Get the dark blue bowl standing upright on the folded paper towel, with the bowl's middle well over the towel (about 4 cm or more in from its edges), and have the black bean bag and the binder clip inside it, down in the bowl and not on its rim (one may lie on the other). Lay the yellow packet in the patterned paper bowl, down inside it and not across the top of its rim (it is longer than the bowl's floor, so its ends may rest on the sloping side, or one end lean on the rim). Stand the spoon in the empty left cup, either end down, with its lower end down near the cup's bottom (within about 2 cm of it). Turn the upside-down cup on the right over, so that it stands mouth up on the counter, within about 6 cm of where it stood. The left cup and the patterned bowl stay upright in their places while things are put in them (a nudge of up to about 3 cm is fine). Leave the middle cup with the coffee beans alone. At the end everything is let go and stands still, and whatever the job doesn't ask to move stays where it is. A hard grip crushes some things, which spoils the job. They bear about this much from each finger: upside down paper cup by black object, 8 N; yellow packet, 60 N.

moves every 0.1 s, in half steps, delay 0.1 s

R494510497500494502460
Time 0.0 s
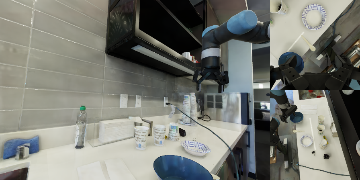C496 R588495373498600500599502486085

R489522493499490504460
R474552483497476510460
R461578475494464515490
R441616461493446521467
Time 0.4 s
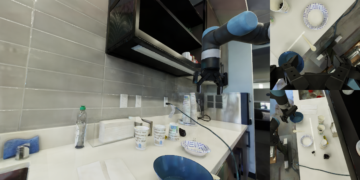C496 R587498372496600500600504492064

R423644451489432528481
R410670443488420532494
R401686436488414536500
R399692434488410536500
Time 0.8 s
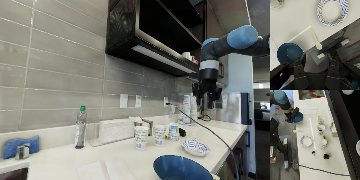C496 R577515367485599493597516520045

R399694432489410538500
R410678437488418534500
R418662442490426530500
R438628451491442523500
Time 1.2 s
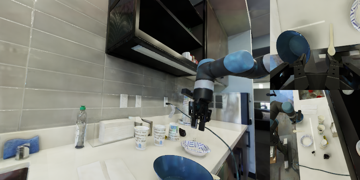C496 R565537360476595481580531551045

R451598462492454517500
R469564474496470513500
R482540482497482506500
R491524489497490504500
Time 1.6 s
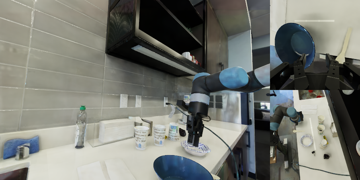C496 R560548356473593474567537564045

R497514492
R499508494
R499506494
R500504496
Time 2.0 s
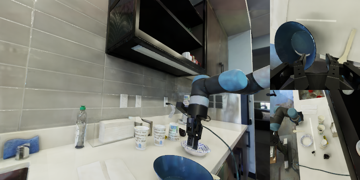C496 R559549356473592473566538565045

R500504496
hold
hold
hold
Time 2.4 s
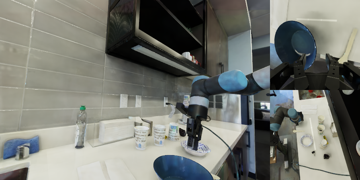C496 R559550355473592473566539565045

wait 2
R498506498
R496514497
R489536493
R482556488
R478570485
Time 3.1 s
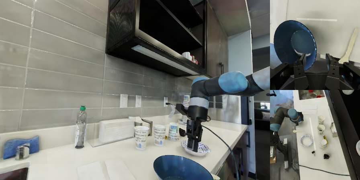C496 R559552354473592472566539565045

R475578481
R480566484
R484552486
R489534491502500500460
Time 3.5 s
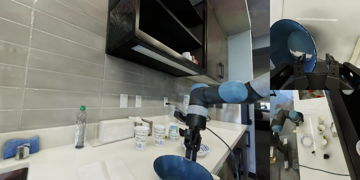C496 R556561352473592472566539565045

R493520495502500500460
R496512499502500500460
R498506500
R498504502500500500462
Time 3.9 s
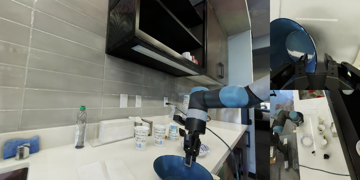C496 R555564351473592473566538565024

R500502502500500500476
R500502502500500500490
R500500500500500500495
hold
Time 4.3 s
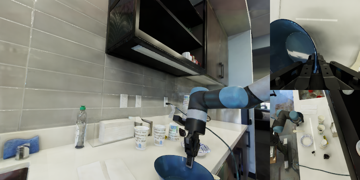C496 R555564351473592473566538565004

hold
R498494500
R496486500
R472478503
R450470506
R407466512
R371464514
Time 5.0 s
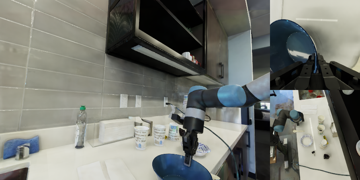C496 R551562352473592473566538565004

R329470519
R297476521
R277486523
R267492523
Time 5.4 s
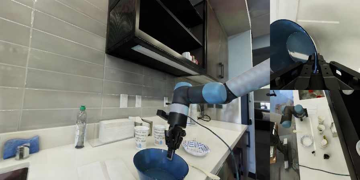C496 R531558354473592473566538565004

R285504521
R305512518
R346520513
R382524510
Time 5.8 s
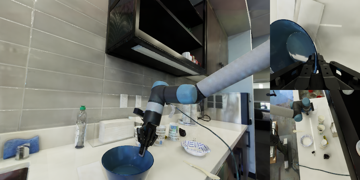C496 R506559357473592473566538565004

R424522507
R454518506
R474512505500500500532
R486506504500500500532
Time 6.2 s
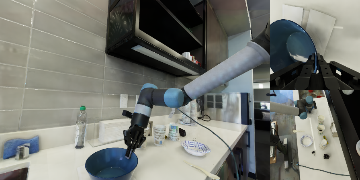C496 R497562357473592473566538565004

R492502503500500500532
R494498503500500502532
R496498502500500502527
R498496502500500502512
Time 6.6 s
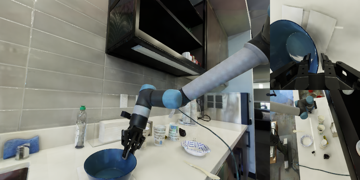C496 R497563357473592473566538565036

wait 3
R502490504
R505482505
R520468516502504498500
R533458526501506496500
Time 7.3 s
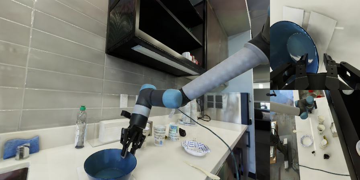C496 R497562358473592473566539565036

R562452549501516494520
R587450566501524492520
R620460588502536488520
R644474605502544486520
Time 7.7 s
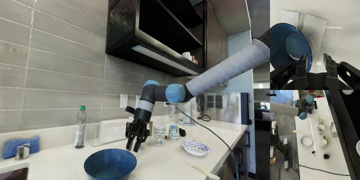C496 R504556364473593475571537560042

R666488617502552482514
R679500625502558480500
R685506630502560480500
R690510632501562478500
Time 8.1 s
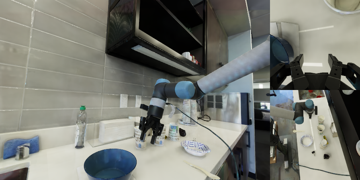C496 R523555379475595482585530543056

R692510632503562477500
R694512631503564477500
R694512631503564477500
R694512631501564478500
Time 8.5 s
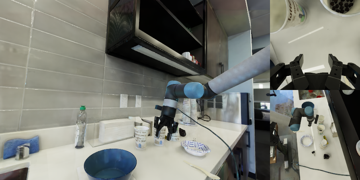C496 R546556396480597489595522520056

R694512633502564480500
R694512633502564480500
R694512633502564480500
R694512633501564478500
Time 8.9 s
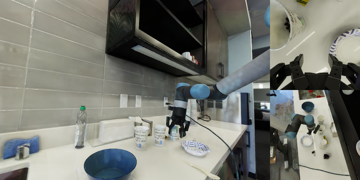C496 R569557412486599495599514494056

R690512632503562477500
R687512630503562477500
R670510616502556482500
R652510604502550484500
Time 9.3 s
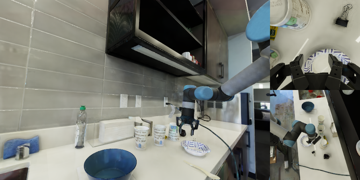C496 R591558428494600499595505469056

R619508582501538488500
R592508563501530490500
R559506541501520492500
R535504524500512496500
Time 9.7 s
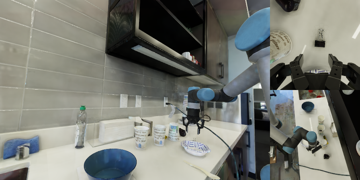C496 R605559438499600500589501455056

R520502512500506496500
R511502505
R506502501
R504502500
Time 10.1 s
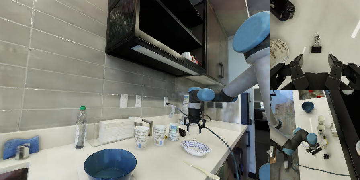C496 R607559440500600500588500453056

hold
hold
hold
hold
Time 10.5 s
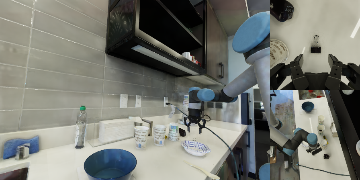C496 R607559440501600499588499452056

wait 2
R498506500
R498514500500502502500
R498530500500504502500
R500546500500508502500
R500562500500508500500
R500574500500510500500
R500574500500508500500
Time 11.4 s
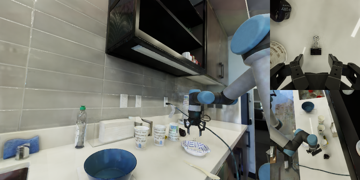C496 R607565440500600499586500450056

R500568500
R500552500
R500536500
R500524498
